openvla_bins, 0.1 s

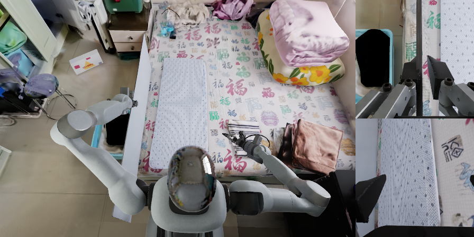R 342 127 1402, -54 -26 80, 66 46 59, 98. L -289 -99 1321, 2 -7 100, 100 1 -2, 13. Camera 1620, -1 -49 -87

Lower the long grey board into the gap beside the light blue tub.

128 128 128 128 128 128 253 128 128 128 128 128 128 36
